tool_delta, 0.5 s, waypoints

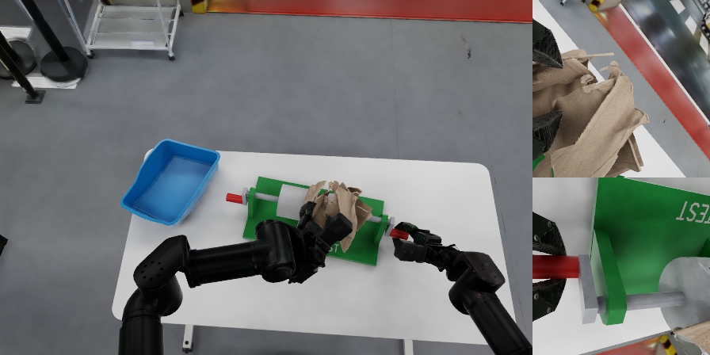R 375 1303 457, -32 75 57, 19 -54 82, 26. L 130 1150 470, 24 58 78, 72 42 -55, 50. Camera 1354, -2 89 45, 100 2 0

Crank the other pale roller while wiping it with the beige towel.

R520488457500500500474 L487498505499496501464
